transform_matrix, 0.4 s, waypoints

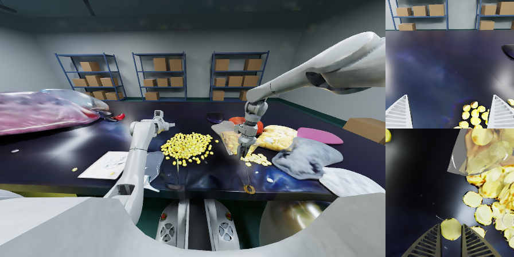R 286 -297 63, 0 0 -100, 38 -92 0, 30. L 521 230 189, 92 -1 -40, -1 -100 -1, 119. Base. Camera -244 24 566, 88 -1 -48, -1 -100 -1
right matrix: 0.923 0.384 -0.003 0.286 0.384 -0.923 0.000 -0.297 -0.003 -0.001 -1.000 0.063; gripper: 0.030
left matrix: 0.400 -0.015 0.916 0.521 -0.017 -1.000 -0.009 0.230 0.916 -0.012 -0.400 0.189; gripper: 0.119
base: 0.000 0.000 0.000

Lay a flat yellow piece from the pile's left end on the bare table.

right matrix: 0.900 0.435 -0.007 0.271 0.435 -0.900 -0.003 -0.279 -0.007 0.000 -1.000 0.116; gripper: 0.028
left matrix: 0.400 -0.015 0.916 0.521 -0.017 -1.000 -0.009 0.230 0.916 -0.012 -0.401 0.188
